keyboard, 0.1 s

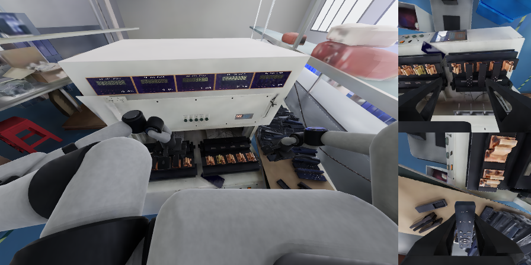R 423 546 337, 0 100 -1, -17 1 99, 34. L -121 451 285, 3 100 -1, -100 3 -1, 89. Base. Camera 715, 0 72 70, 100 0 0

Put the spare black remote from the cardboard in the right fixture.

R> a6 w2 q7 x11
